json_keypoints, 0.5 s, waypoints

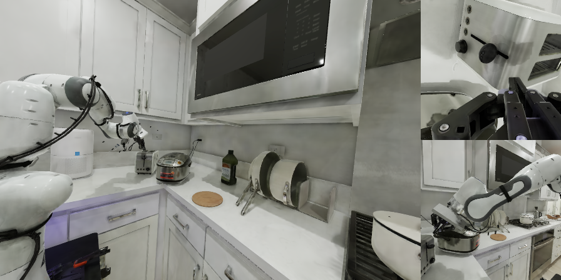R 494 540 234, 46 48 -75, 22 76 62, 0. Camera 136 -618 381, 69 72 -3, 72 -69 7
{"arm": {"points": [438.5, 482.7, 323.2, 492.1, 532.1, 227.3, 496.5, 547.6, 239.9]}}

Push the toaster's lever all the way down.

{"arm": {"points": [439.7, 513.9, 262.4, 494.1, 563.6, 167.1, 501.0, 577.1, 180.2]}}
